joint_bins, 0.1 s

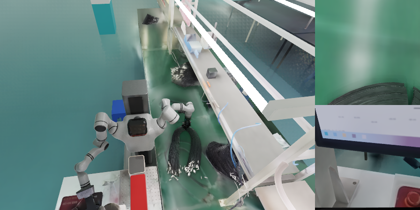R joints 1 123 -56 -95 -128 -66 126, 425 -323 136, 77 22 -60, 27 -96 -1, 66. L joints 65 -113 46 87 124 83 -283, -216 447 53, -1 2 -100, -12 99 2, 0. Camera 644 50 1341, -68 9 -72, 13 99 0

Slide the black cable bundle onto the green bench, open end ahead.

128 128 128 128 128 128 128 255 132 126 128 127 126 127 129 0
